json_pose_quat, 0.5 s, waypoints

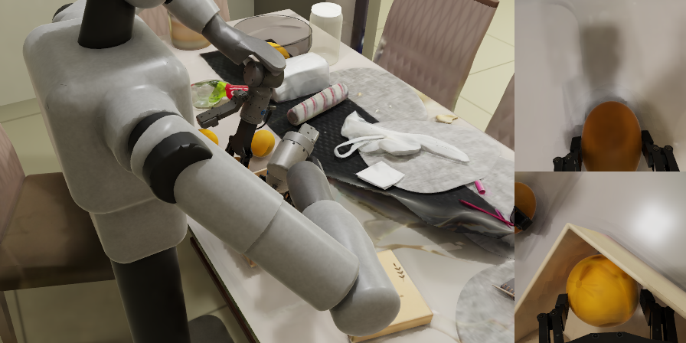R 299 25 71, 17 51 -84, 59 -74 -32, 72. L 299 215 32, -34 3 -94, 7 100 0, 59. Camera -147 -702 830, 38 68 -63, 87 -49 0
{"right": {"position": [0.299, 0.025, 0.071], "rotation": [0.227, -0.918, -0.284, -0.162], "gripper": 0.072}, "left": {"position": [0.299, 0.215, 0.032], "rotation": [0.175, -0.035, -0.984, -0.007], "gripper": 0.059}}

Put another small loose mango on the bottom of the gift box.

{"right": {"position": [0.289, 0.008, 0.104], "rotation": [0.226, -0.918, -0.284, -0.160]}, "left": {"position": [0.295, 0.199, 0.072], "rotation": [0.182, 0.007, -0.983, 0.000], "gripper": 0.043}}
